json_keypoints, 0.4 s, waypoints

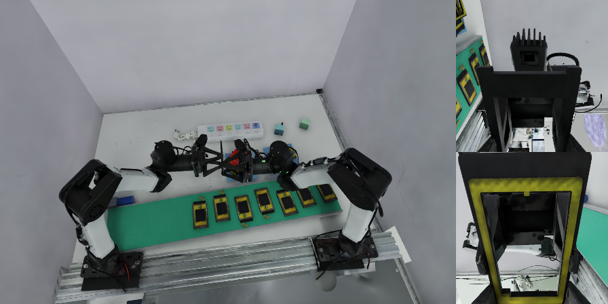R 243 -3 216, -1 100 -1, -1 -1 -100, 57. L 275 15 216, 0 -100 -1, 0 -1 100, 57. Camera -180 -6 967, 55 -1 -84, -6 -100 -3
{"right": {"points": [244.6, -123.4, 217.3, 243.5, -2.9, 254.0, 242.7, -3.9, 177.4]}, "left": {"points": [275.9, 135.1, 217.0, 275.3, 14.7, 254.0, 275.6, 15.5, 177.4]}}

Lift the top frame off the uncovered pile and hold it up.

{"right": {"points": [244.6, -123.4, 217.3, 243.6, -2.8, 260.8, 242.6, -4.0, 170.5]}, "left": {"points": [275.8, 135.2, 217.5, 275.3, 14.9, 246.6, 275.5, 15.5, 185.9]}}
